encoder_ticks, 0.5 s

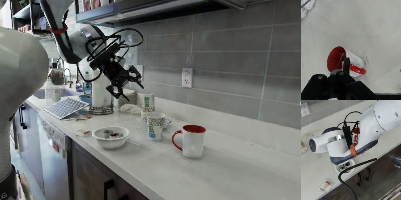R joints 59 19 -16 -112 -43 93 8, 470 197 235, 19 -83 -53, -70 26 -66, 69. Camera 29 -424 366, 63 75 -20, 77 -63 3
2722,2268,1870,769,1560,3105,2143,69

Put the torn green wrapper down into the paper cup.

2715,2274,1875,775,1560,3106,2141,70
